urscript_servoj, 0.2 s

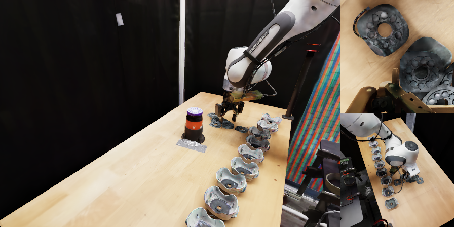R joints 3 33 -11 -117 12 149 18, 582 -96 27, -2 0 -100, 58 81 -1, 68. Camera 338 646 442, 57 -68 -46, -77 -64 0
servoj([0.0453, 0.5785, -0.1999, -2.0339, 0.2125, 2.5940, 0.3131])
rq_move(57)

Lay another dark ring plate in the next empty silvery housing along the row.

servoj([0.0366, 0.5926, -0.1914, -2.0512, 0.2377, 2.6509, 0.3072])
rq_move(59)
